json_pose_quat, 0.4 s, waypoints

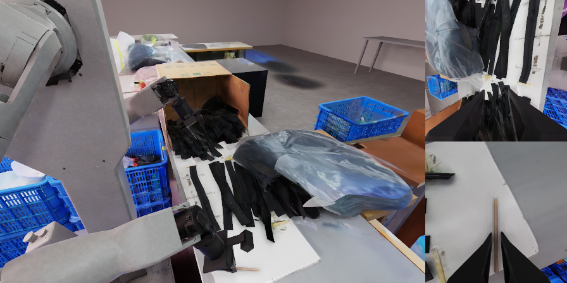R 336 -412 14, 48 -23 -85, -42 -91 1, 16. L 388 24 186, 44 -27 -86, -89 2 -46, 43. Camera 174 -689 628, 30 79 -54, 94 -35 0
{"right": {"position": [0.336, -0.412, 0.014], "rotation": [0.063, 0.939, -0.204, 0.268], "gripper": 0.016}, "left": {"position": [0.388, 0.024, 0.186], "rotation": [0.073, -0.650, 0.711, -0.258], "gripper": 0.043}}

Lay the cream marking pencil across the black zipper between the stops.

{"right": {"position": [0.336, -0.407, 0.029], "rotation": [0.063, 0.940, -0.205, 0.267], "gripper": 0.000}}
